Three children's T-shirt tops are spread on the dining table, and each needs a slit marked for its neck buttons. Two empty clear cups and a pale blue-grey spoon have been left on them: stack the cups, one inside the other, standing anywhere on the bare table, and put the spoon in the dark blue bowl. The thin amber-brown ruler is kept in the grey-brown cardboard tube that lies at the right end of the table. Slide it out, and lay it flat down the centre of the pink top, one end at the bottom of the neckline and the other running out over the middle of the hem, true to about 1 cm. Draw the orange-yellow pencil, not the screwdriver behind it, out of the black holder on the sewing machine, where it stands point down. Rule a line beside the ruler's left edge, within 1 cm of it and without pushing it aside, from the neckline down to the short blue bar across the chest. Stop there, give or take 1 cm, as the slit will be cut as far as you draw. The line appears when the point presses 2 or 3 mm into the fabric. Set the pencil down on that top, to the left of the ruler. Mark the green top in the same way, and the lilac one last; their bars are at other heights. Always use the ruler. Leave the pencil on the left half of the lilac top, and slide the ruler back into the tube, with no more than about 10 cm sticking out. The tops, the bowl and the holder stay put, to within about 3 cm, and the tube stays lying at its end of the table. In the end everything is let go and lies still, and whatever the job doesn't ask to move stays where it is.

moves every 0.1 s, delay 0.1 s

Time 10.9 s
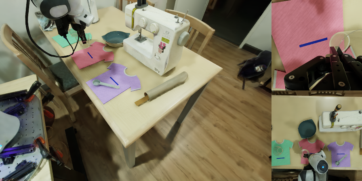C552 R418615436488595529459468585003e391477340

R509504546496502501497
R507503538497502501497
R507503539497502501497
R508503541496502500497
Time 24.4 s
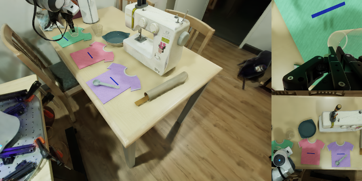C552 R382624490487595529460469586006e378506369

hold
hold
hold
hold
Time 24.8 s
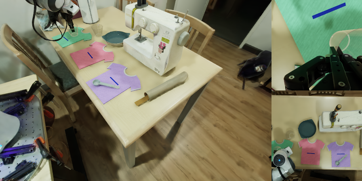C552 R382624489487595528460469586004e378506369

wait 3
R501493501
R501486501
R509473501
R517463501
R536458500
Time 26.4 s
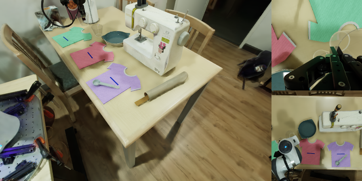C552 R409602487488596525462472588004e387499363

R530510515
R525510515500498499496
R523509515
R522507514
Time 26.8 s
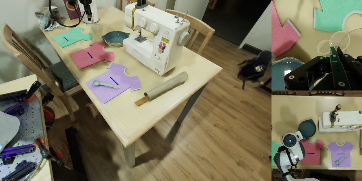C552 R418603487488596524462473588004e391502364

R520507514
R517507513
R515507512
R514507512
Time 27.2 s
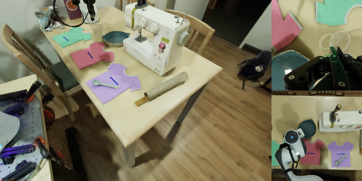C552 R423603488488596523462474588004e393505365

R514507511
R514507511
R511507511
R508507511
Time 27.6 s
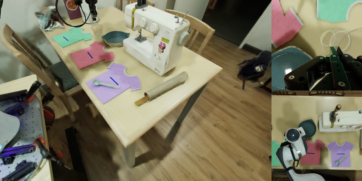C552 R427603488488596523461474588004e394507365

R506507510
R504506510
R504506510
R504505509
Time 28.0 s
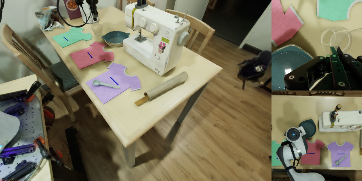C552 R427604489487596523461474588004e394508365

R503502508
R502500506
R501497503
R500497501
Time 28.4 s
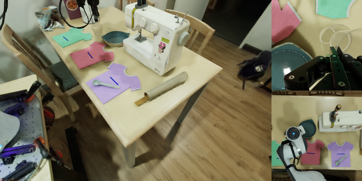C552 R429606491488596524460473588004e395511367

R499498499
R499499499
R499500498
R499500498
R500500498
R500500498
R499500498
R499500498
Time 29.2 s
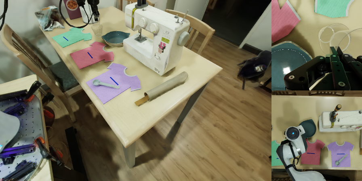C552 R429605491488596524460473587004e395512367

R499500498
R499500498
R499500498
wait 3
R499498499
R500498500
R500503500
R500509500
R501519500
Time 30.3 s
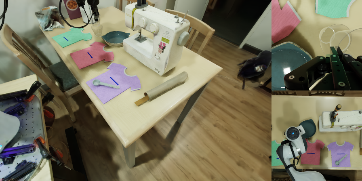C552 R428606491488596524460473588004e395512367

R502525501
R503527504
R504524506
R504521508
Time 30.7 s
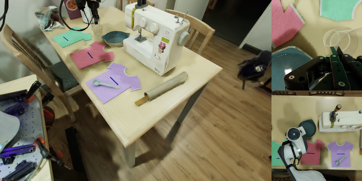C552 R428611489488597522460475588004e395512367

R504518508
R504516509
R504516509
R504515509
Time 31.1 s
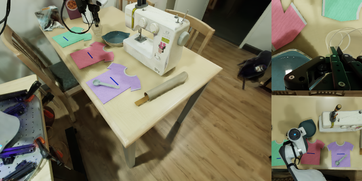C552 R428615489488597522460475588004e395514368

R504515509
R504515510
R504512510502499499526
R504510510502499499526
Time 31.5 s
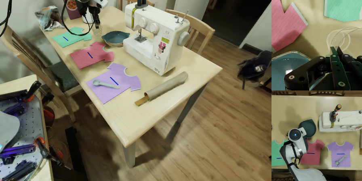C552 R428617489488597522461475589004e395516368

R504507511503499499525
R505506511503499499515
R505506511503499499506
R504505510
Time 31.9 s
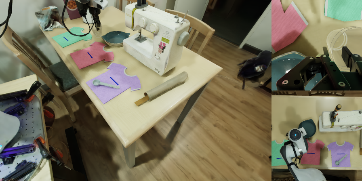C552 R428619489488597522460475588030e395516369

R503504508
R501502506
R500499504
R499498502
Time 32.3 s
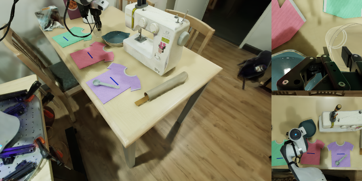C552 R430620491489597524460474588030e396519369

R498498500
R498498499
R498499498
R498499498
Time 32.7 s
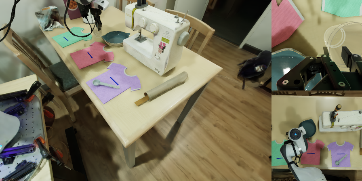C552 R430620492489596524460473588030e396520370

R499499498
R499499498
R499499498
R499500498
R500500498
R500500498
R500500498
R500500498
R500500498
R500500498
R500500498
R500500498
R499499498
R499499498
R499499499
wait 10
R501491498
R502481495
R505473481499502499500
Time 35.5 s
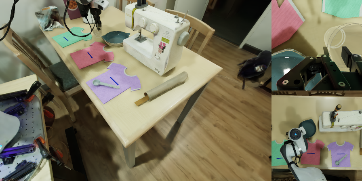C552 R429619491488596524460474588030e396519369

R507468468498504499500
R508476455497505499500
R509486448497507498500
R510495445497508497500
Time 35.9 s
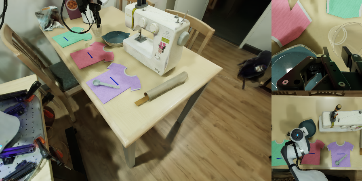C552 R431611484489597522461475589030e396508365

R507500456498507497500
R507502457498508497500
R508502457499509497500
R510502453499509497500
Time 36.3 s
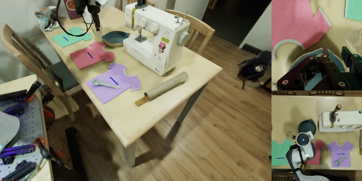C552 R433611472491598519465479591030e395499359

R509500463500508497500
R510500462500508497512
R510500461500508497512
R512502457499509497510
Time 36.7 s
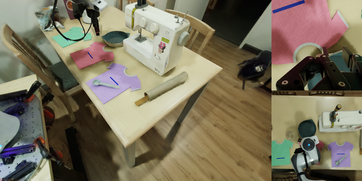C552 R435613459494598517470482594032e394491355

R510501466500508498500
R511501465500508498500
R512501464500509497500
R513502459500509497500
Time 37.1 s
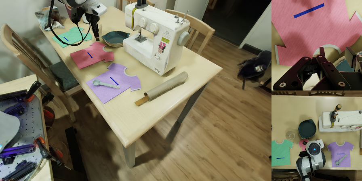C552 R437614446496599514476485596042e392486349

R511500468500508497500
R511500467500508497500
R512500465500508496500
R514502460500509496500
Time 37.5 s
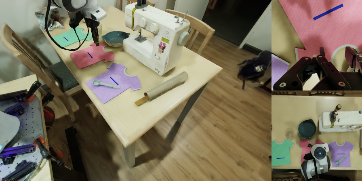C552 R439616435497599512481488597042e392482346

R513501469500507496500
R513500468500507496500
R514500466500508496500
R516501461499508496500
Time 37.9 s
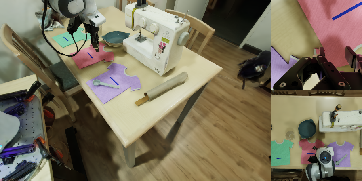C552 R441618422499600510487490599042e391479342

R514500469500507496500
R515500468500507495500
R516500466499507495500
R517501461499508495500
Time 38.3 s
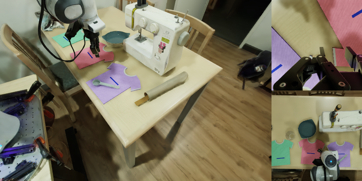C552 R443620410501600508494493600042e390476338

R515499470500506495500
R515499469500506495500
R516500467499507495500
R517501462499508495500
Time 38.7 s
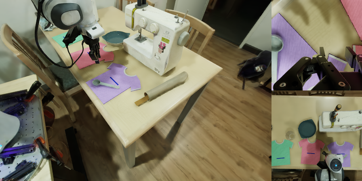C552 R445622399503600505499495600042e390474335

R516499470500506496500
R516499469500506496500
R517499467500507495500
R519500464499507495500
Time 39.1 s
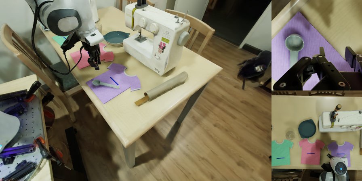C552 R447624388504600502504498600042e390473333

R517499471499506495500
R516498475500505495500
R516498480500505495500
R515498483501505496500
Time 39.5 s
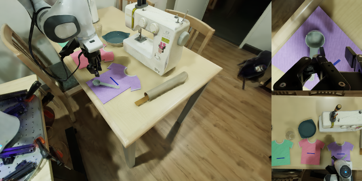C552 R449625377506600499509500600042e390472330

R515497486501504496500
R515496489501504496500
R515496492501503496500
R515496494501503496500
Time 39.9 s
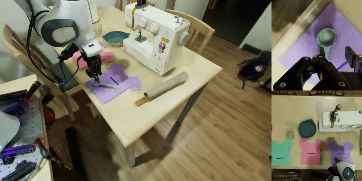C552 R450626371506600498513501599042e391471329

R515496495501502496500
R515496495501502496500
R516496495501503495500
R515495497501502496500
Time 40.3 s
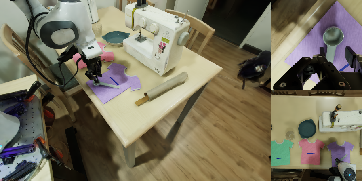C552 R451627367506600497515502599042e391471328

R514495500502502496500
R513494503502501496500
R514494505502501496500
R514494505502501496500
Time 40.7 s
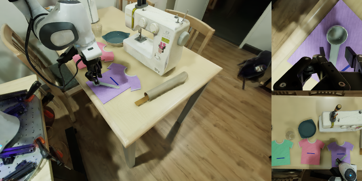C552 R451627365507600497515502599042e391471328

R514495505502501496500
R512496504501501497500
R508497503
R505498503
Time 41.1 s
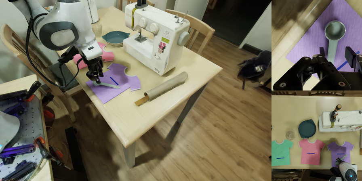C552 R453626366509600498516500599042e391471327

R503499503
R501500502
R500501502
hold
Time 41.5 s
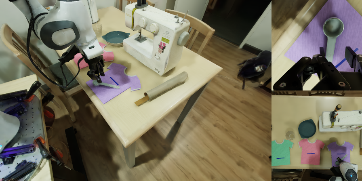C552 R454625367510599498517500599042e391471327

hold
R500502500
R500502499
R500502499
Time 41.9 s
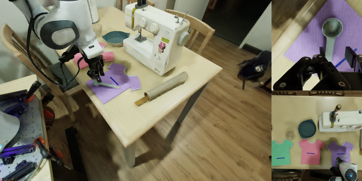C552 R454625367510599498516500599042e391471328

R500502499
R500502499
R500502499
hold
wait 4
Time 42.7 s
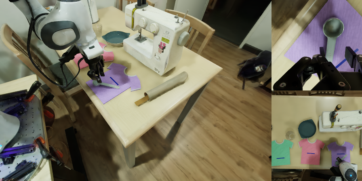C552 R454626367510599498516501599042e391471328

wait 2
R500507500
R501513499500501500500
R502518499
R503520501501502500500
R504519502
R504517503
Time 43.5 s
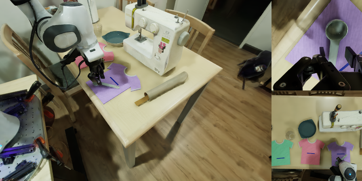C552 R454629366509600496518502598042e393473331

R504514502502501499500
R504512502
R504512503
R504511503
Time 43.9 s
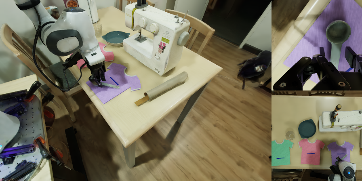C552 R454633365509599495520503598042e395475334

R504508503
R503505502
R503502502
R503501503
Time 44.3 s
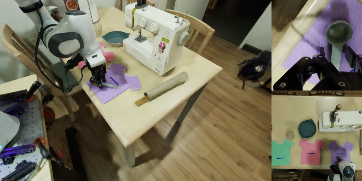C552 R455636365509599495520503598042e396477336

R502500503503499499500
R502500503
hold
hold
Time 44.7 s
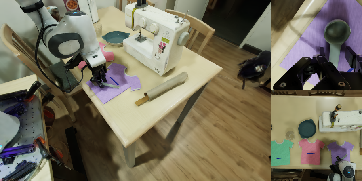C552 R455636366509599497520501598042e397477335

hold
R498501499
R498500499
R498500499
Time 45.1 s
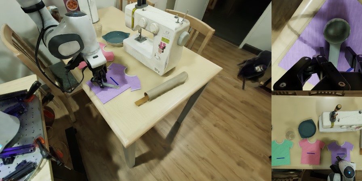C552 R456636366510599498520500598042e397477335

hold
hold
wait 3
R500499500500500500460
R500499500500500500460
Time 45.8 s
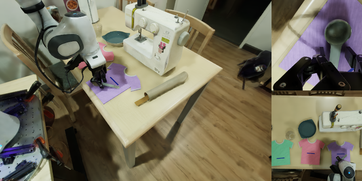C552 R455636366510599498520500598040e397477335

R500499500500500500461
R500499500500500500471
R500499500500500500480
R500499500500500500482
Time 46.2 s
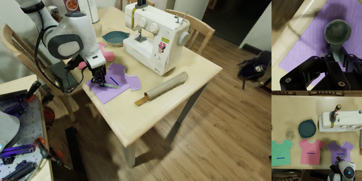C552 R455636366510599498520500598018e397477335

R500499500500500500482
R500499500500500500482
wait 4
R500492500
R500485500
R499474506
R496466511499498500490
R493469525499495500490
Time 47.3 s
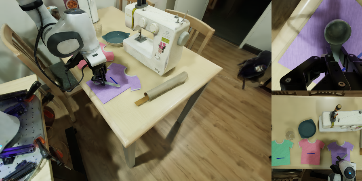C552 R456633367511599499519499598018e396476334

R491476536499494500490
R491485543499493500490
R494491545498493500490
R497495546497493499490
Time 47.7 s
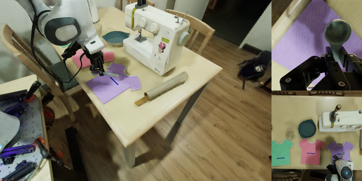C552 R454625378512599501511497599018e390472332

R498496548497493499490
R501501535497496499490
R501503535497496499490
R502504537496495499490
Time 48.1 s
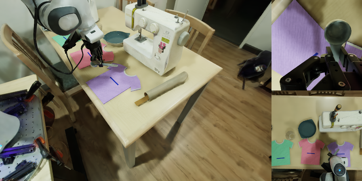C552 R452621391512599503503497600018e388473334

R501502544496494499490
R501503535497496499490
R501503537497496499490
R501504539497495498490
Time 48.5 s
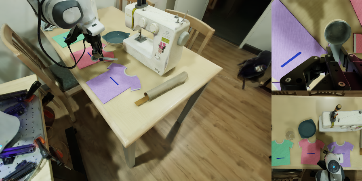C552 R451620401513599504497496600018e388475337

R501502545496494498490
R501504535496496499490
R501504538496495499490
R502504540497495498490
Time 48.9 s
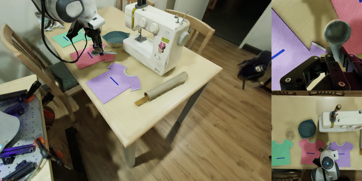C552 R449618412513599505490497599018e387477341

R501503546497493498490
R502505535497495498490
R501505537497494498490
R502504540496494498490
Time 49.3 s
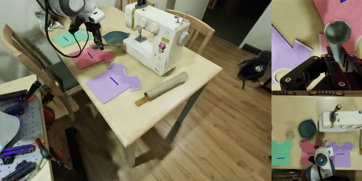C552 R448616422514599506485496599018e387479344

R501503546496492498490
R502502551496491498490
R503504553497491498490
R505505553497491497490
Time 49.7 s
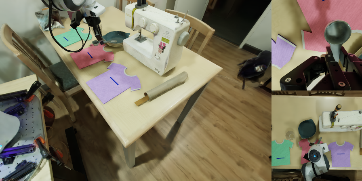C552 R447614436515599507477496597018e387483349

R509508552497490497490
R513510552496490497490
R515512550496490497490
R521514550497491497490
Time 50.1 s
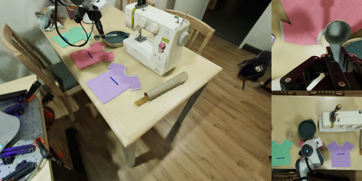C552 R447613450516598509468497595018e388489355

R525517550497491498490
R528518549497491498490
R531521548497491498490
R532524548498491498490
